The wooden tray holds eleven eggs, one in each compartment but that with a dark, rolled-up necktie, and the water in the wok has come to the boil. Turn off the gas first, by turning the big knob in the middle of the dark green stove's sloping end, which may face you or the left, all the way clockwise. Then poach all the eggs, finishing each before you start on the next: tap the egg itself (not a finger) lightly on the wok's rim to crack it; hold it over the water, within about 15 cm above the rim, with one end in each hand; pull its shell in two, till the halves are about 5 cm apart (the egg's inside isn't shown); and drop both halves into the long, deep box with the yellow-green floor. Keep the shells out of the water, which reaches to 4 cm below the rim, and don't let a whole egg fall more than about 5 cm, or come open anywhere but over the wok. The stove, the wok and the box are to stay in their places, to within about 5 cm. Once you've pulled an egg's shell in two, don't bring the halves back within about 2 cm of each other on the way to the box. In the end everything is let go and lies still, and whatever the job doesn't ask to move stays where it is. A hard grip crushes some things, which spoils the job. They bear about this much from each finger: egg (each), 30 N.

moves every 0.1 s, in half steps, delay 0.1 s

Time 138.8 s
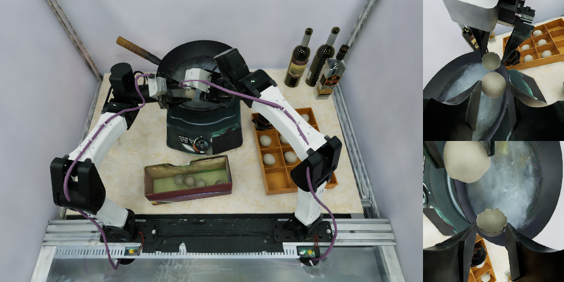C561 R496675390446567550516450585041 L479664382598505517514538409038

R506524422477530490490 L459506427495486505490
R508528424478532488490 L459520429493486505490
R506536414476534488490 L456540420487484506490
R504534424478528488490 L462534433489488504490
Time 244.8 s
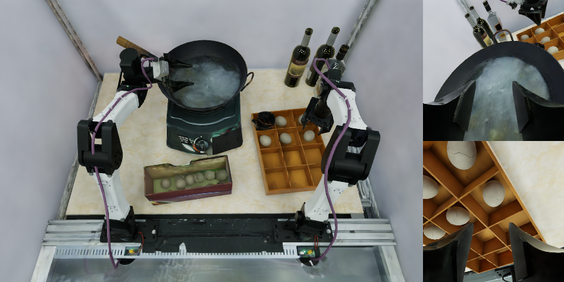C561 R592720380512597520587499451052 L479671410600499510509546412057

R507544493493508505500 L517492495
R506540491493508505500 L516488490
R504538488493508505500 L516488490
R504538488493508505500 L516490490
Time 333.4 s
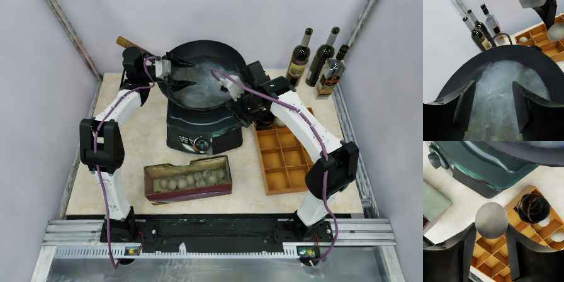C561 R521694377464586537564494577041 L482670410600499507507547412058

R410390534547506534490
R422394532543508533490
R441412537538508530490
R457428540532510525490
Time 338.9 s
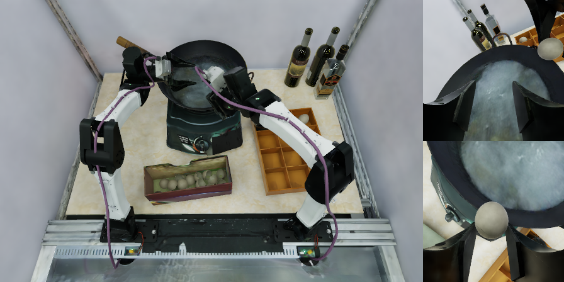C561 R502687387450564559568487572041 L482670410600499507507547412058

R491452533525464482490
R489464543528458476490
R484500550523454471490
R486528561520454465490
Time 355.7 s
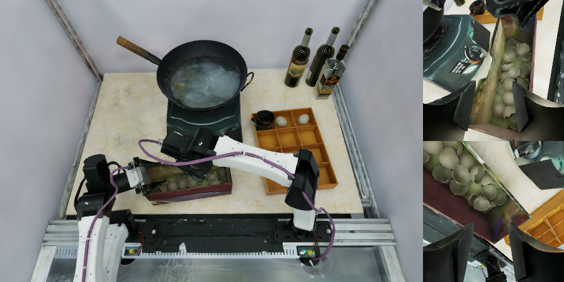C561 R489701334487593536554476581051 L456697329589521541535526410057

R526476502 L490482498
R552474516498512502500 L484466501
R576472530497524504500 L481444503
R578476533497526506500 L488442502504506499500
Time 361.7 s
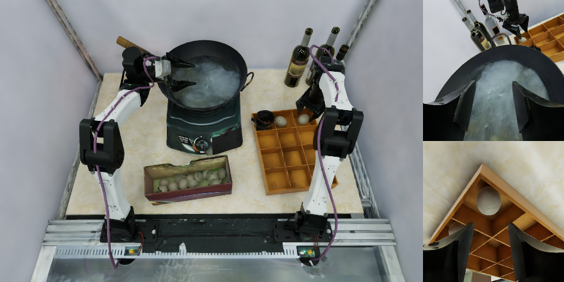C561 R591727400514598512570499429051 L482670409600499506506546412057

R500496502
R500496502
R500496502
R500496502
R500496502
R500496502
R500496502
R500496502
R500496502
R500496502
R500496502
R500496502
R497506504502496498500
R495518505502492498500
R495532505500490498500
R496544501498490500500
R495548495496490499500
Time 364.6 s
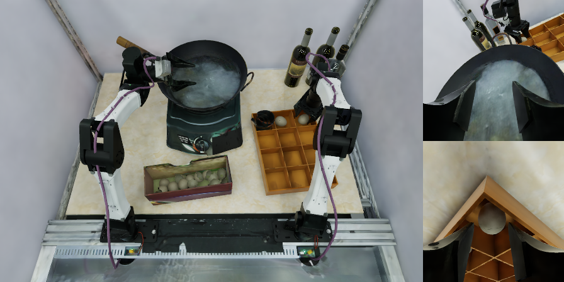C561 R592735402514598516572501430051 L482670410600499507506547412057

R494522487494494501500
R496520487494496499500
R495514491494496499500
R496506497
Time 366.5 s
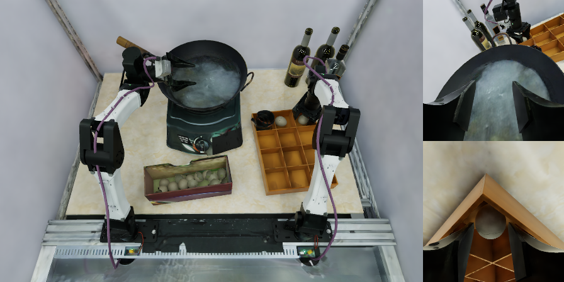C561 R591738401514598514574499433050 L482670410600499507506547412057

R500498502502502500492
R500498502502502500492
R500500502502500500484
R500498502502500500486
R500498502502500500489
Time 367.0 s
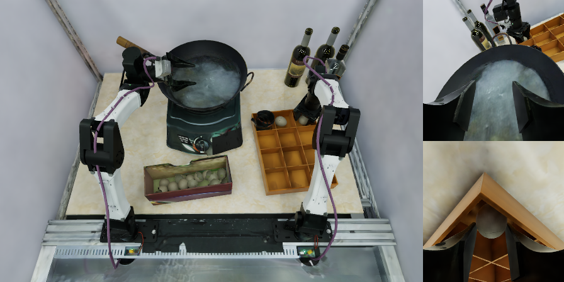C561 R591738400514598513574498433041 L482670410600499507506547412057

R500498502502500502490
R500500502502500500492
R500498502502500500492
R500484502
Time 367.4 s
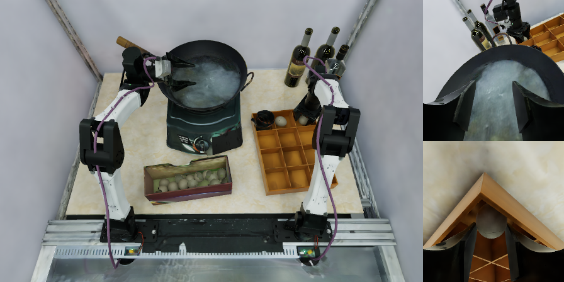C561 R591738400514598513574498433040 L482670410600499507506547412057

R500470502
R500440502
R499410504
R488380502506494501490
R477366492506490501490
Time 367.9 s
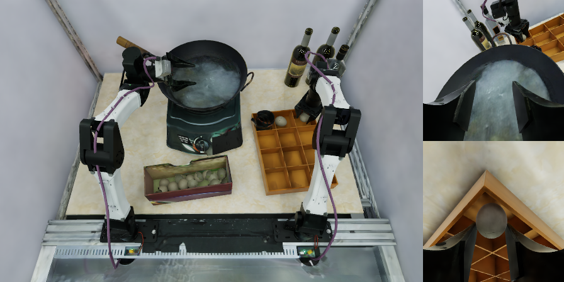C561 R591732402514598514574499432040 L482670410600499507506547412057

R445376475510474500490
R418378467514462498490
R400384464523450498490
R394392465525446498490
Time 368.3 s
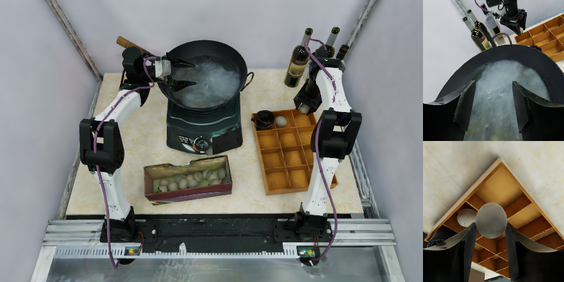C561 R585717401514597520580501440040 L482670410600499507506547412057

R399412470527446498490
R406424481527446498490
R407432487529446498490
R404430491531444499490
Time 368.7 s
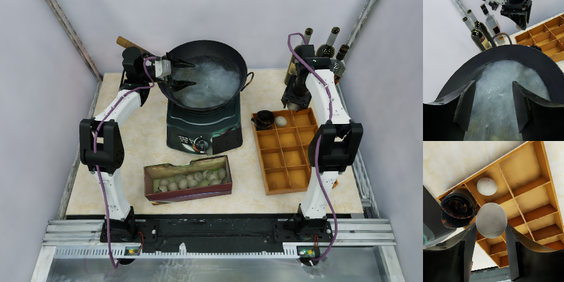C561 R569704395509594533593504463040 L482670410600499507506547412057

R406432493533446499490
R408432494532448501490
R431446499528460502490
R431450499528460502490
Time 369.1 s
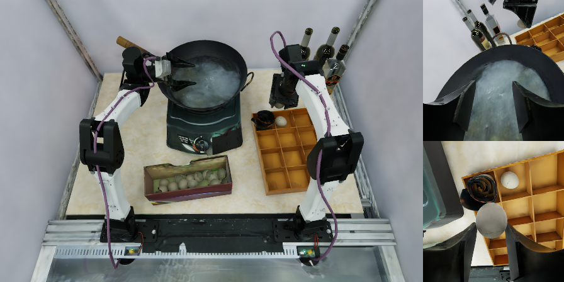C561 R555695392500590544599506487040 L482670410600499507506547412057

R428452497528458500490
R438458498524464502490
R424450496528458502490
R421448498530458503490
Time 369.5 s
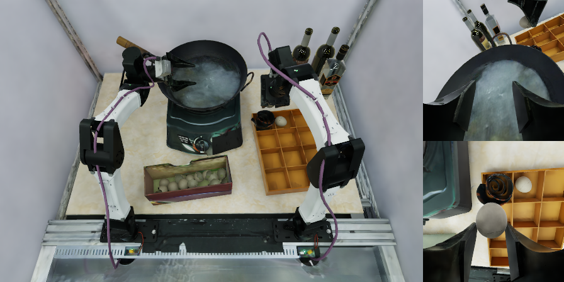C561 R546691390493586550600505506040 L482670410600499507506547412057

R435456500528464502490
R423454498530460503490
R419452497530456503490
R433458500526464504490
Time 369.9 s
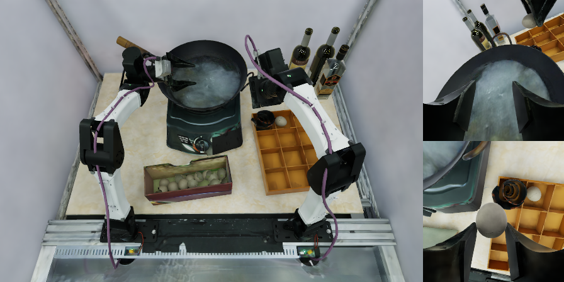C561 R536687388484582555597503523040 L482670410600499507506547412057

R423454498530460505490
R417454497532458505490
R433458500528464504490
R422456496530460505490
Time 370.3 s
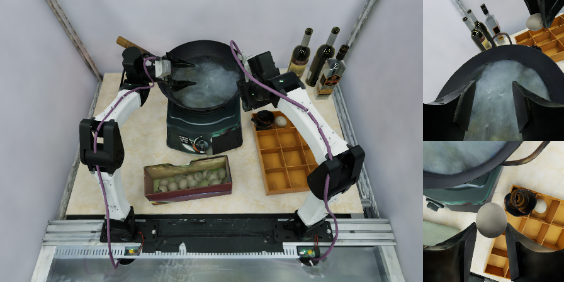C561 R526685386475578557592500540040 L482670410600499507506547412057

R417454497532456505490
R433458500529464507490
R426458496529462507490
R429458499529464507490
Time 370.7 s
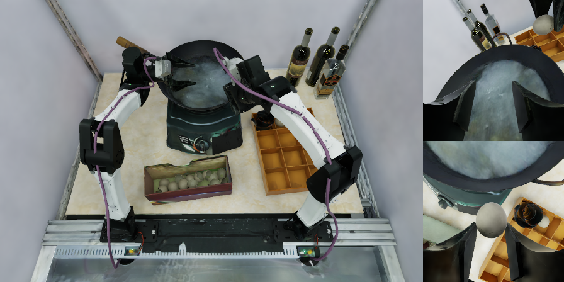C561 R516683384466574558583495555040 L482670410600499507506547412057

R429458501529464507490
R436470508527468508490
R449482516523476508490
R460490522519482509490
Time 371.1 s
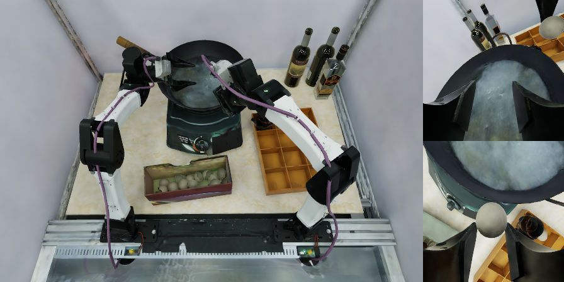C561 R508681383458570558575490566040 L482670410600499507506547412057

R464492523515486508490
R462494522515486508490
R462500522513488508490
R462506522511488508490
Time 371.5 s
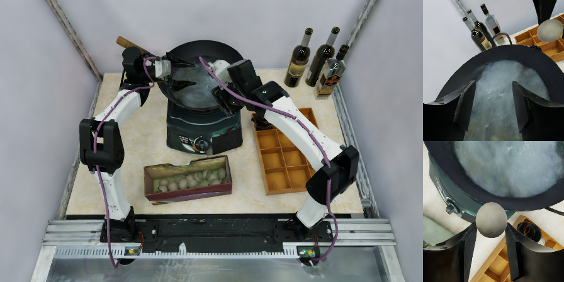C561 R507681385455567559572488568040 L482670410600499507506547412057

R462512520509488506490
R465510519507488505490
R469506515507490505490
R472502514507490507490
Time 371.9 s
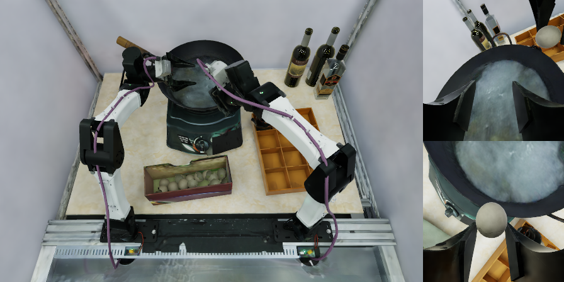C561 R505682386454567559571487569040 L482670410600499507506547412057

R474496512507492507490
R476496512507492507490
R476498510507492507490
R476498510507492507490
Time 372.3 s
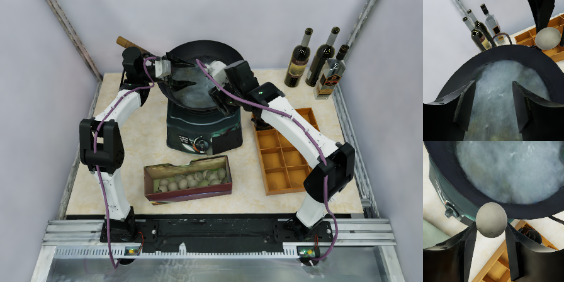C561 R504682386454566559570487570040 L482670410600499507506547412057

R478498511505494507490
R485498508505494505490
R491496505
R496496501
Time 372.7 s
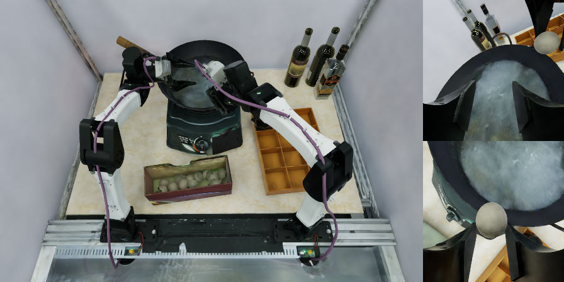C561 R502683388450564559568487572040 L482670410600499507506547412057

R500496500
R502496500
R504496499
R504498499
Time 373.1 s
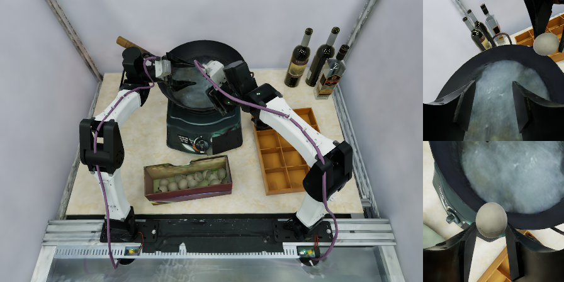C561 R501683388449563559568487572040 L482670410600499507506547412057

R505498497
R505498497
R505498497
R502498498
R502496498
R502496498
R502496498
R502496498
R502496498
R502496498
R502496498
R502502498
R502506498
R502512498
R502518498
R502514500
R499510504504502503490
R497504508506502503490
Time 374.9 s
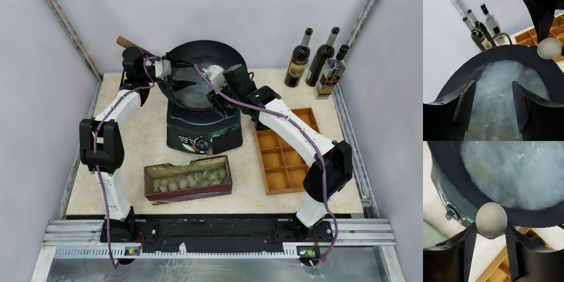C561 R502687387451565557568487573040 L482670410600499507506547412057

R497508508
R497512506
R497518506
R497522504
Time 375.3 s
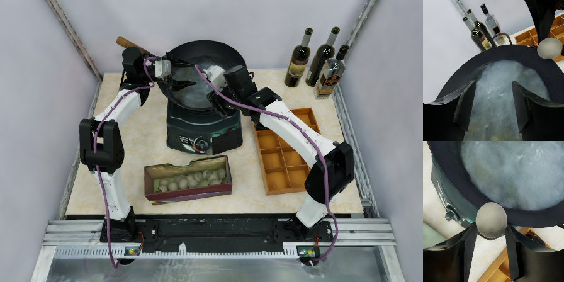C561 R502687387450564558568487572040 L482670410600499507506547412057

R497528504
R497534504
R497538504
R498542502
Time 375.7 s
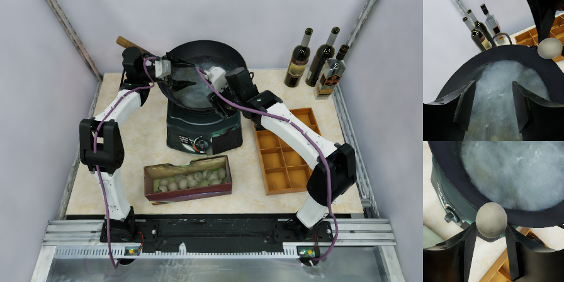C561 R502687387449562560568487572040 L482670410600499507506547412057

R500500500500500500490
hold
hold
hold
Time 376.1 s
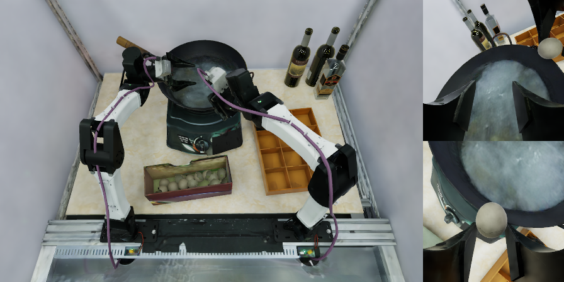C561 R502687387448561560568486572040 L482670410600499507506547412057

R498482510507488493490
R495462517516476486490
R491450533525466482490
R485448546529458480490
R483472556528456476490
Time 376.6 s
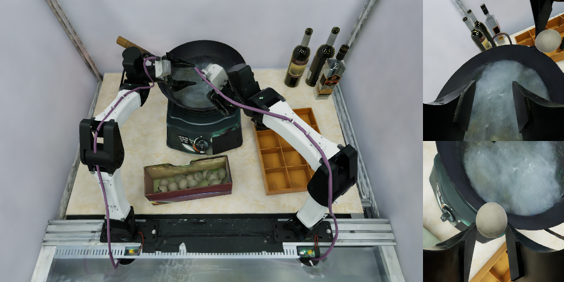C561 R501680388446559560560477577040 L482670410600499507506547412057

R486492565526454474490
R485504569527454472490
R483506570528452474490
R481504568528454476490
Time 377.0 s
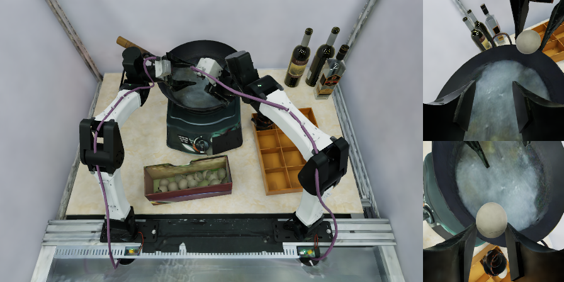C561 R499677397441557556541461583040 L482670410600499507506547412057

R482502560525458480490
R484502552523464483490
R488504535514472488490
R489506529511476492490
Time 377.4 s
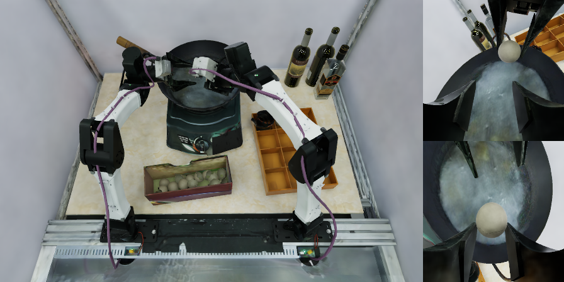C561 R497676405436557552521448583040 L482670410600499507506547412057

R492506527509480493490
R491506529509482493490
R493508529507484493490
R493510529507484495490
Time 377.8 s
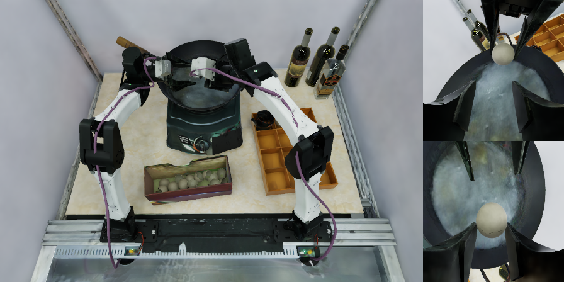C561 R496675408434557550512443581040 L482670410600499507506547412057

R496510528505484495490
R496512526505486495490
R497512520503490496490
R498514512500492498490
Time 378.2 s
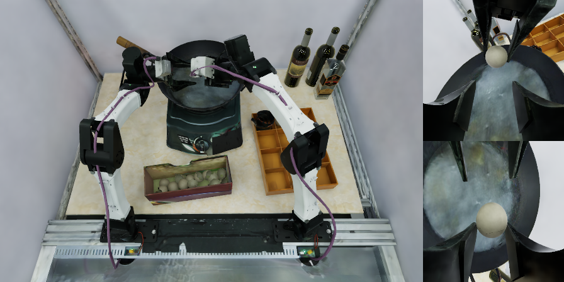C561 R495675411433557548505439579040 L482670410600499507506547412057

R497514508
R498512510
R498510512
R498510510
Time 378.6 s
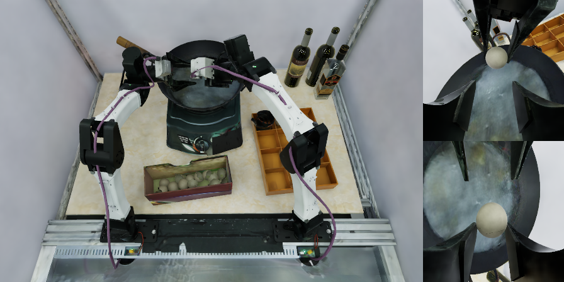C561 R495675411433557547503439579040 L482670410600499507506547412057

R499508508
R500504502
hold
R498496500
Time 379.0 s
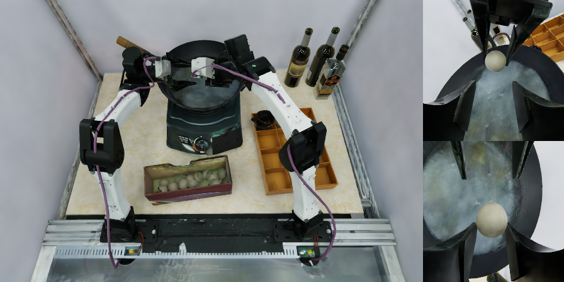C561 R495677413432558546502440580040 L482670410600499507506547412057

hold
hold
hold
hold
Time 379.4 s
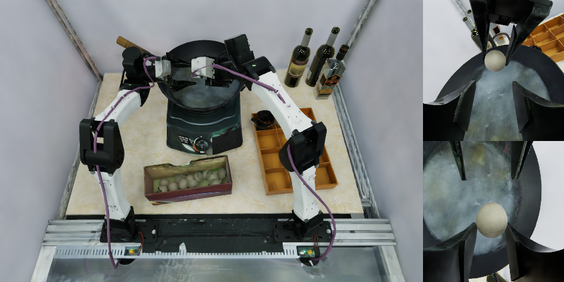C561 R495677413432557546502439580040 L482670410600499507506547412057

hold
L512498500
L522496499
L536494500
L544494501
L544498503
L529504507
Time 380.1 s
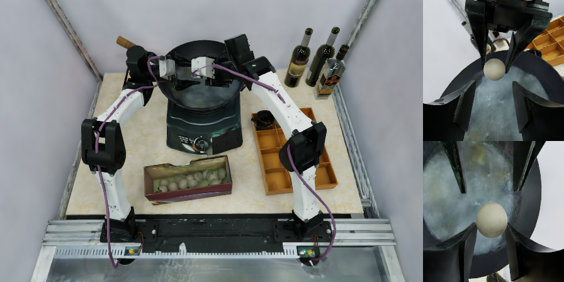C561 R495677413432557546502439580040 L487668409600499505505548412057

L521510509
L516512513494496499500
L520512511494498499500
L525512510
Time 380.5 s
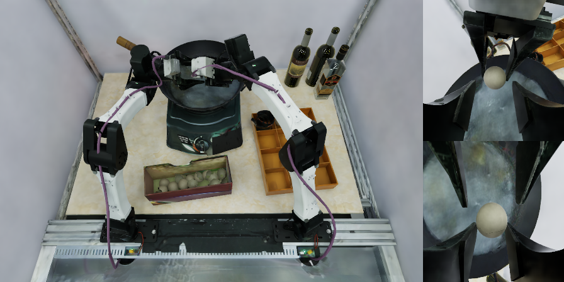C561 R495677413432557546502439579040 L490667408600498506506548413057

L527514510
L525514510494498501500
L519516511494496501500
L512516512494496501500
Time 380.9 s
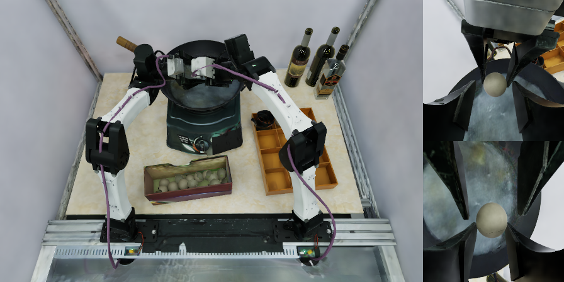C561 R495677413432557546502439579040 L493666408600498505505549413057

L506520511494496501500
L504520511494498501500
L504520511494498501500
L505520509494498501500
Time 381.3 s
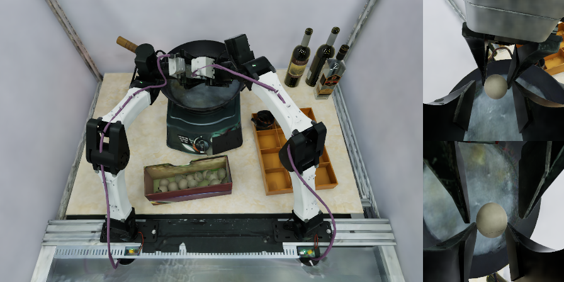C561 R495677413432557546502439579040 L493666408600498506506549413057

L505518509
L503514505
L502506502
hold
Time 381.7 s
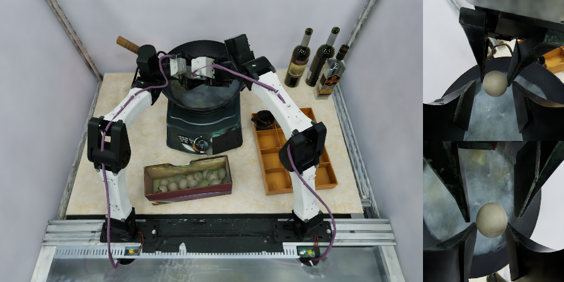C561 R495677413432557546502439579040 L494669410600499507506546412057

hold
hold
L500498498500500500492
L500498498500500500492
L500498498500500500484
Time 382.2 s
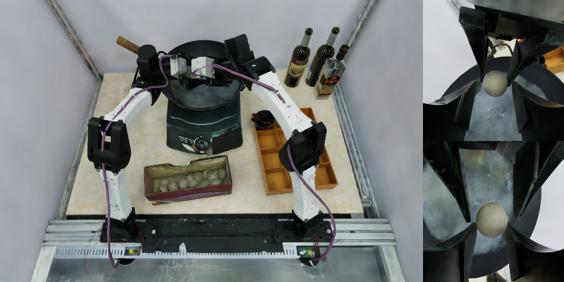C561 R495677413432557546503439579040 L494669410600499507507546412053

L500498498500500500484
L500498498500500500484
L498498500502500500490
L498498502502500500491
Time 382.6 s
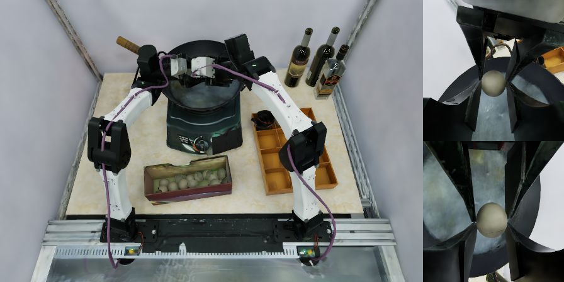C561 R495676413432557547503439579040 L494669410600499506506546411039

L498498500502500500492
L498498500502500500492
R502502498 L494494499
R508502501 L490490496
R514502502 L483484495
R520502503 L477478492
R525504506 L471472489
R531504507 L468466487
